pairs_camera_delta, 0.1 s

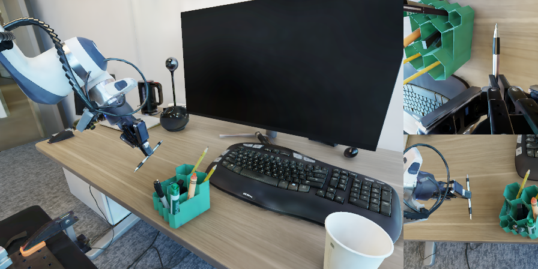R -156 50 625, 56 82 15, -60 26 76, 7. Camera 388, -4 -92 -38

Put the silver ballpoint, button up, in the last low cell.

position x=+5 y=-16 z=-20 rotation rx=+2.6 ry=+13.5 rz=-4.1 grip=-7
